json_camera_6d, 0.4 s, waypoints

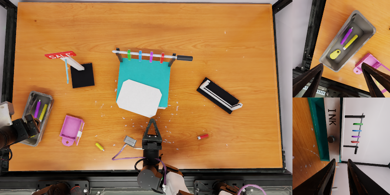R 22 91 660, 4 -99 13, 2 -13 -99, 26. L -426 107 636, -11 -6 99, 91 -40 7, 88. Camera 755, 2 -8 -100
{"right": {"position": [0.022, 0.091, 0.660], "rotation": [-0.999, -0.045, -0.015, 0.021, -0.133, -0.991], "gripper": 0.026}, "left": {"position": [-0.426, 0.107, 0.636], "rotation": [-0.390, -0.915, -0.102, 0.915, -0.398, 0.072], "gripper": 0.088}}

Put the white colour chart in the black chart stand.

{"right": {"position": [0.018, 0.092, 0.663], "rotation": [-0.999, -0.036, -0.002, 0.006, -0.134, -0.991], "gripper": 0.026}, "left": {"position": [-0.425, 0.098, 0.628], "rotation": [-0.369, -0.921, -0.129, 0.925, -0.377, 0.048], "gripper": 0.088}}
